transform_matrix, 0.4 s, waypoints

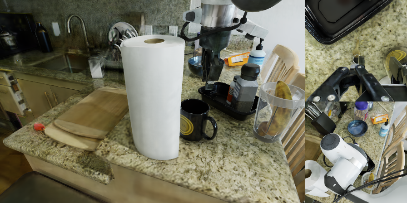R 563 139 135, 4 -8 -100, -76 64 -8, 45. Camera 270 566 373, 68 -51 -53, -60 -80 -2
matrix: -0.645 -0.763 0.045 0.563 -0.764 0.641 -0.077 0.139 0.030 -0.084 -0.996 0.135; gripper: 0.045

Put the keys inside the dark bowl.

matrix: -0.774 -0.625 0.103 0.613 -0.621 0.781 0.071 0.146 -0.125 -0.009 -0.992 0.086
